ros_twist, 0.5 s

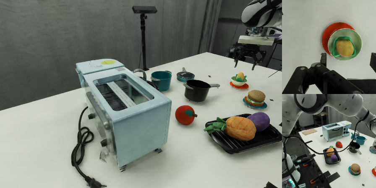R 602 -374 117, -1 1 -100, 94 33 -1, 74. Camera 283 560 445, 70 -50 -52, -59 -81 -2

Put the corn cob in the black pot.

twist: {linear: {x: -0.001, y: 0.000, z: -0.083}, angular: {x: 0.00, y: 0.00, z: 0.00}}
gripper: {position: 0.074}
